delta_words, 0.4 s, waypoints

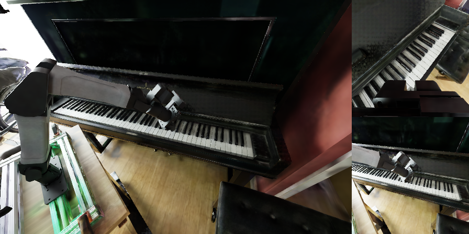R -34 471 406, 58 77 25, 41 -1 -91, 0. Camera 537, -3 69 72, 100 4 0

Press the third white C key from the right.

R left 122 down 32 away 40 tipnear 4 ccw 11 tipleft 8
